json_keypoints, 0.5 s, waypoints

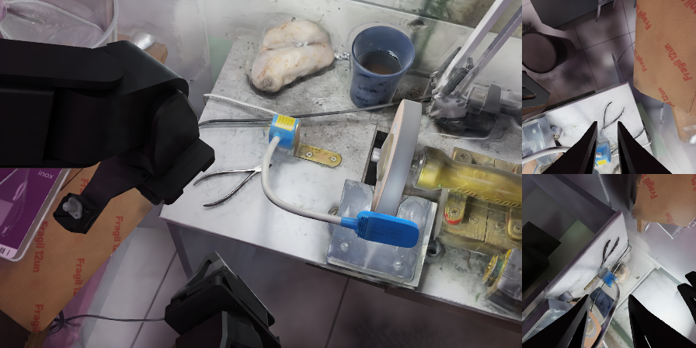R 448 1 105, 76 33 -56, 23 68 70, 39. L 500 82 157, -3 1 -100, 36 93 0, 19. Camera 275 -99 723, 43 14 -89, 31 -95 0
{"right": {"points": [356.8, -38.0, 172.5, 441.4, -18.9, 84.5, 454.6, 21.0, 125.5]}, "left": {"points": [504.1, 80.5, 277.2, 507.0, 100.5, 157.3, 492.8, 63.8, 157.3]}}

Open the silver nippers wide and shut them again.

{"right": {"points": [368.2, -1.3, 121.5, 470.4, 0.8, 51.8, 464.5, 57.4, 70.7]}, "left": {"points": [504.1, 80.6, 277.2, 507.2, 101.0, 157.3, 492.6, 63.4, 157.3]}}
